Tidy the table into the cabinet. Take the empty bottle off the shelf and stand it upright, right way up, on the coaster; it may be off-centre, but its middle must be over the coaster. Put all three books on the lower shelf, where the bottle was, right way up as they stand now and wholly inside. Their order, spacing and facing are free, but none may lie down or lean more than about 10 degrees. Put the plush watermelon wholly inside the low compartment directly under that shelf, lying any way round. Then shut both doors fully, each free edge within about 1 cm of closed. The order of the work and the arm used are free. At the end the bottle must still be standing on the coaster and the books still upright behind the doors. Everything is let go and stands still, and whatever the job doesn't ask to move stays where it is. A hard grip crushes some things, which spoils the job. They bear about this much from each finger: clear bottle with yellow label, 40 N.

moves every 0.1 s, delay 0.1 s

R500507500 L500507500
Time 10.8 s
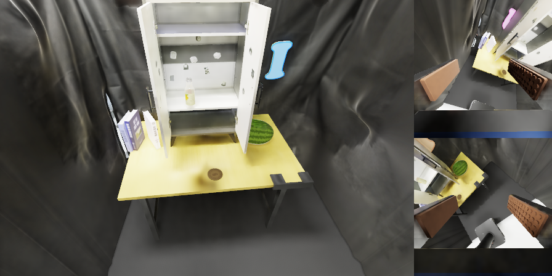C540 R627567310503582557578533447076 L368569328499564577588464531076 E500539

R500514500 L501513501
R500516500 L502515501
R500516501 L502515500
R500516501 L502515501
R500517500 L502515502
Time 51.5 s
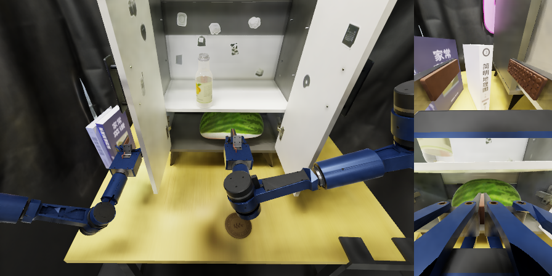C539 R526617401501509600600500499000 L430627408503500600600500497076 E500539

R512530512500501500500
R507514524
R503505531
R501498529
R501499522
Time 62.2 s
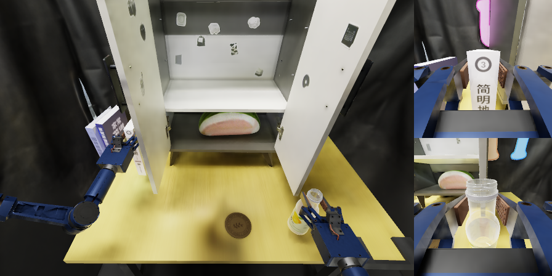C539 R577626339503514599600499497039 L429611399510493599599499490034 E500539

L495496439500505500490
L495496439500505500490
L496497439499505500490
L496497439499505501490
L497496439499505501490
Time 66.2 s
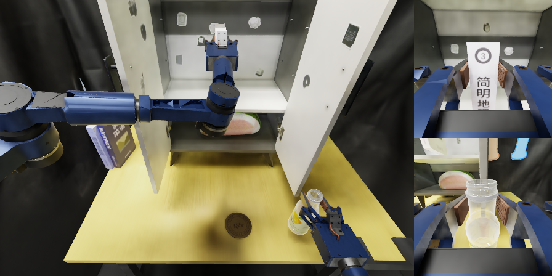C539 R577626339503514599600499497039 L510540428503493600600499497034 E500539

L499514521
L499516510
L501510503
L500504501
hold
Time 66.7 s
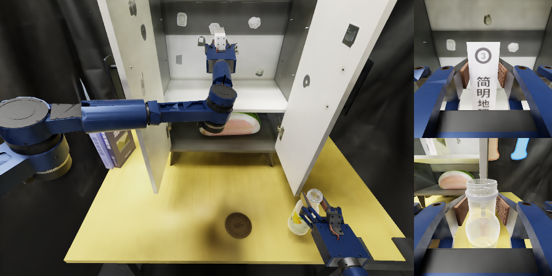C539 R577626339503514599600499497039 L510544436502492600600500498034 E500539

hold
L500500500500500500521
L500500500500500500521
L500500500500500500519
L500500500500500500506
hold
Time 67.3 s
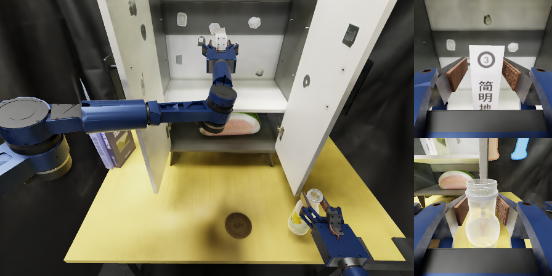C539 R577626339503514599600499497039 L510544436502492600600500498053 E500539

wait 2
L500502483
L499503467
L500504461
L498504461
L494511455502502500500
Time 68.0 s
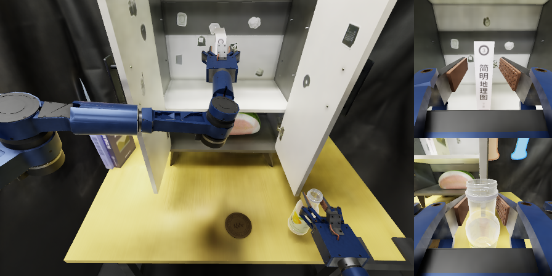C539 R577626339503514599600499497039 L510546423502492600600500498053 E500539

L489518451504503500500
L483527451505504500500
L481529451506504500500
L478532452505505499500
L477533451504506499500
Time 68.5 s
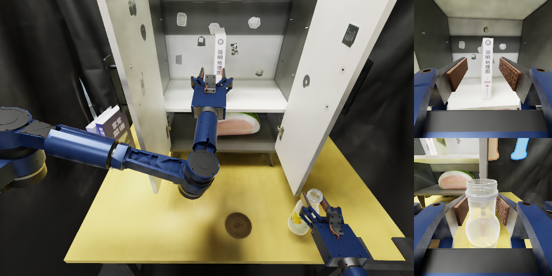C539 R577626339503514599600499497039 L503556396509482598600500491053 E500539

L474533452504505499500
L474534452504505498500
L472534452502506499500
L472532454501505499500
L469532454500505499506
